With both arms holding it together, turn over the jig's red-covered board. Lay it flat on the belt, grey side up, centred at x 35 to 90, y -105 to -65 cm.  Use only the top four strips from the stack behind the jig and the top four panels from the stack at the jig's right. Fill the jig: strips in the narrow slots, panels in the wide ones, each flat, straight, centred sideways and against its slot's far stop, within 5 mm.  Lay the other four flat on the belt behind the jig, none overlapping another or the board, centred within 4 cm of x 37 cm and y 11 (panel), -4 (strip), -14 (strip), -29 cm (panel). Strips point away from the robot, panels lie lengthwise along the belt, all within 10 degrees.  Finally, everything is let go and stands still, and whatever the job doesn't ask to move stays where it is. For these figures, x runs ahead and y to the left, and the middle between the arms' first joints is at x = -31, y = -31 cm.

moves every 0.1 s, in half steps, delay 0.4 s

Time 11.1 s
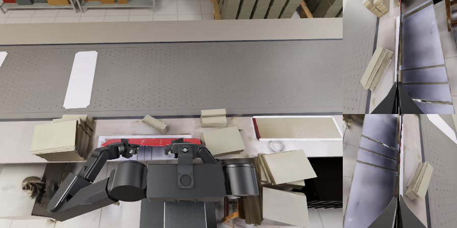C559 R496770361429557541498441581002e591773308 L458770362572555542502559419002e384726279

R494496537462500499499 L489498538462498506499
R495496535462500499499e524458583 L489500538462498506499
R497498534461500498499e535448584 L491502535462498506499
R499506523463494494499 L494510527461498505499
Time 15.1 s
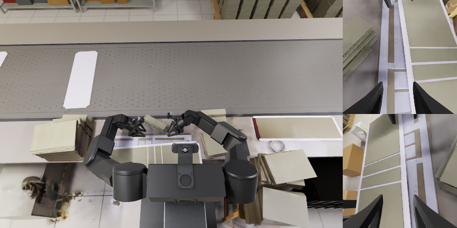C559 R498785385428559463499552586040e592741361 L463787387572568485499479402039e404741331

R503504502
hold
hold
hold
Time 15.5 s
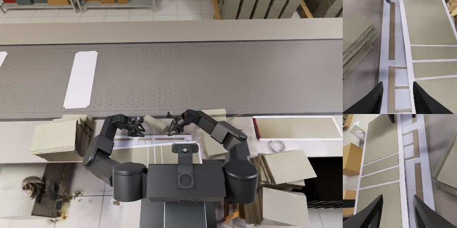C559 R498785387429560464499550586040e592740361 L461787387571569485500480402039e403741331

hold
R500500500498504499500 L498498499497496498500
R499498497496506499500 L497498498494494498500
R498494489491512503500 L491496489488488497500
R497490483488518504500 L491496484482482495500
R491484470483522508500 L490496476478478493500
R488484463480524508500 L489496473476476493500
R487480462480524508500 L488496471476476493500e466470472
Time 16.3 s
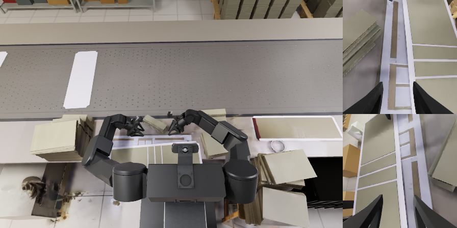C559 R499786388429561465502551586040e593740361 L460787388571569487503478402039e402740331

R487478462482524509500 L488494471476476493500e467470473
R487476462482524509500 L486492471474476492500
R488478463480524508500 L490494472474476492500
R488478463480524508500 L493496471474476492500
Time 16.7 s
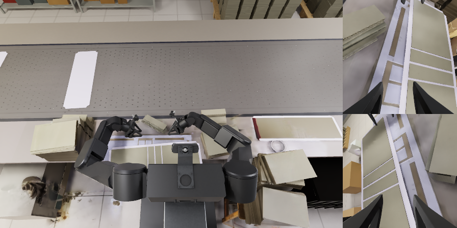C559 R499785387422557474519561577040e598744355 L457785386577563492522462410039e396735325

R488476463482524509500 L493494471475476490500
R488476463482524509500 L492492473475476490500
R488476463480524508500e506536448 L492492473475476490500
R488474463480526508500e501536448 L495492472475476490500
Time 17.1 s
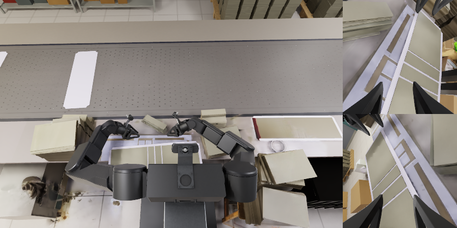C559 R498783385417553483531569565040e602748349 L453783384581559497536448422039e391730320

R486472464482526509500 L492492473474474492500
R481470461483522510500 L492492473474474492500
R483470464483524510500 L492488476477474492500
R481472463481524511500 L492488476477474492500
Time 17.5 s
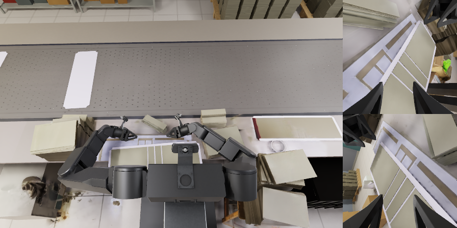C559 R498781382413550496543578545040e605754340 L449782380584554505547432444039e386726313

R478470461481524511500 L492486476476474489500
R474466463482524512500 L490484479478474490500
R471462461481522514500 L489486481477474492500
R475466462481524514500 L492486480475474490500e488476471
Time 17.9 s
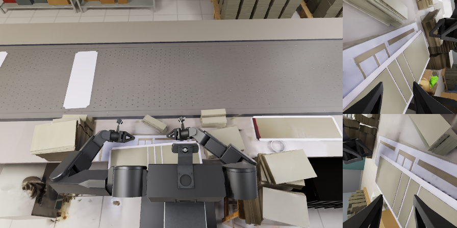C559 R499780380413549508549583528040e605758333 L446781377584552513553423465039e382720308

R476464464481524514500e452542442 L492486480477474492500e490478469
R477470458483524515500e452542432 L493488474482472488500
R477470456487526515500 L489490466483472489500
R489484444490524515500 L480502451488470489500
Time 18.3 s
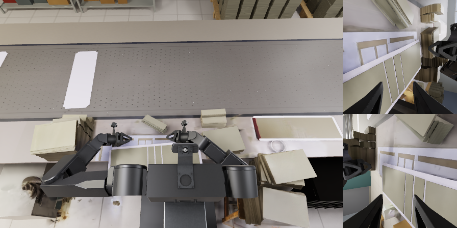C559 R499779376416549521551586503040e602764324 L442779374583551522553416494039e379713302

R495488439492524519500 L478508439493468488500
R501500431494522520500 L477516427493468488500e500496421
R501502431497522519500 L479514428497466486500
R499500451497514512500 L495506458502476487500
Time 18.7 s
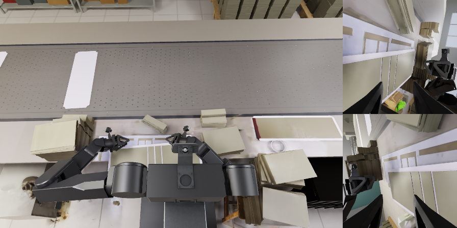C559 R498777372418548531546588486040e596770314 L439777370581549532547413514039e377707297

R499498451497516512505 L494510455500476486506e512520431
R501492455500522517505 L481502456506466484506e520526410
R499500448494514513500 L486514449499472487500
R499510444492514512500e479488406 L489520442496474488500
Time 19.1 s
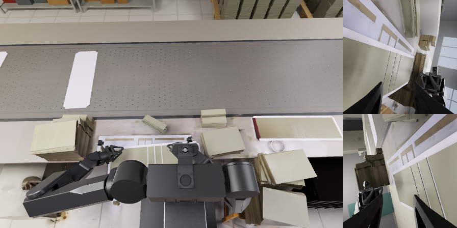C559 R500780360420542544534591475040e594773291 L432781356573546549538411527039e376703284

R503496459502522516500e476482402 L478506454505468489500e536528404
R501508455491518513500 L482512454499472490500e540532401
R501518448491514511500 L484518446499468487500
R505508465498520511500 L481508453502474489500
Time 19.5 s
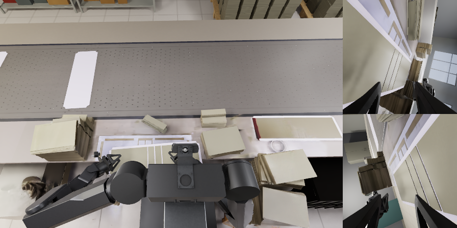C559 R501783352423539551526592470044e594772276 L429783348568542560528409532044e378705272

R504520455492516509500 L476508457503474492500e550524415
R498526453490512508506 L480516455499474490505e559534409
R501514469494512508506 L477512466503474492505
R501512474493512507500 L482512469499480494500
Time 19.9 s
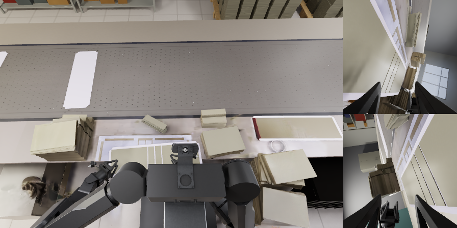C559 R503781346428529564513595472044e592769262 L425784340558536573517407533044e385709256

R499514473491510506500 L483510474499484497500e545520448
R495510479494508506500 L487506477501486496500e553526442
R494508487495506504500 L490504483502486497500
R494508487495504504500 L491504489499490497500
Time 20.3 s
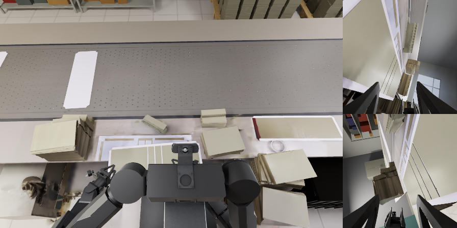C559 R505784340433527569506595469049e591765252 L422785333549533581508406534048e393713243

R496506485495506504500 L489504491501490498500e542522466
R498508482495506504500 L490506483499488497500e555528455
R496510481494506506500 L490506483503484495500
R496508488495504504500 L496502492502492497500
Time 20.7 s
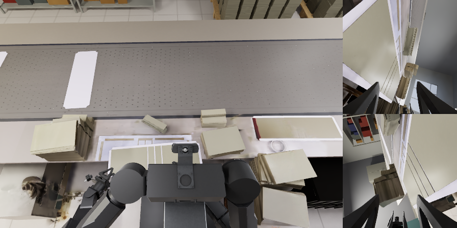C559 R506785337435527571503595468049e590763248 L420786329544532584504406534049e400716236

R496506492495504504500 L494500501e517512490
R496502495 L496500502e516512491
R494504494 L498498503504494498500
R494504494 L502500501502496497500
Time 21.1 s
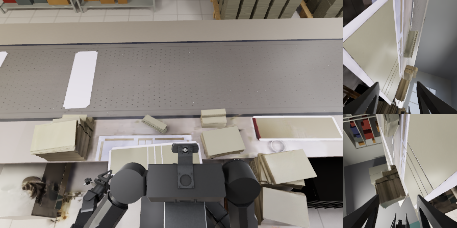C559 R506786335437526573501595468049e590761246 L419787326541533585501406535049e406718231

R493502496
R495500497
hold
hold
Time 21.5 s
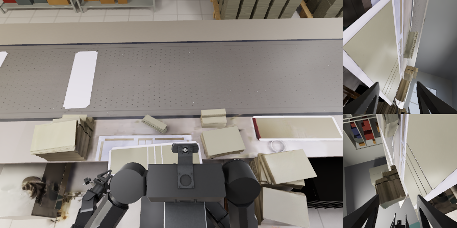C559 R506786335437525574500595468050e590761245 L418787327541533585501406535049e407719230

hold
hold
hold
R499510497506500499500 L498510499507498500500
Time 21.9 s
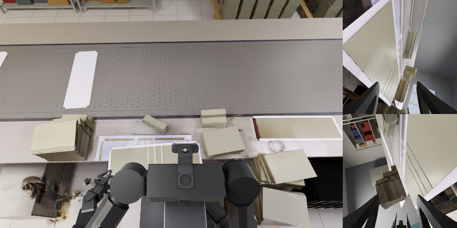C559 R506786335437525574499594467050e589761245 L418787327540532586500406535049e407720230

R499522494511500498500 L498520496512498501500
R498554484521498497494 L496550488520498499495e568584495
R497574479529498496494 L500572478526502501495e585610506
R496602473526496491492 L487588484529492500492
R496602481526496491500 L485590483523496501495
R492584497521496495495 L484580494514496500495e552588552
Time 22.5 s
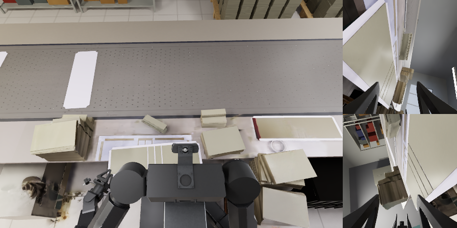C559 R506787335438522576497595470050e589761244 L418787328539526588500404528049e410723230

R489572509513496494500 L494574506508496498500e558580551
R489540531508496496500 L494544523506492499500
R492520545 L488524535
R493498550 L489504538e513524523
